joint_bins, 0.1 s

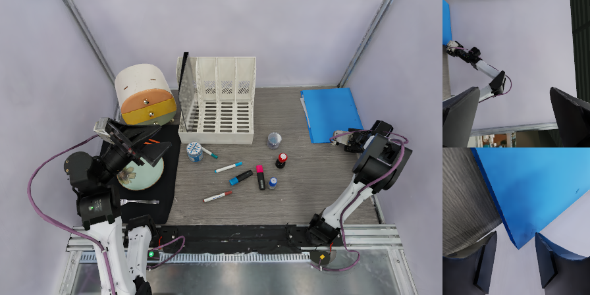R joints -37 115 67 -5 -16 -111, 406 -590 16, 61 -12 -78, 77 -14 63, 48. L joints 15 34 58 -15 56 -96, 176 185 440, 74 -67 8, -7 4 100, 87. Camera -160 8 963, 50 3 -87, 0 -100 -3

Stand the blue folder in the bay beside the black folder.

129 130 131 127 128 128 144 128 128 128 128 128 128 255
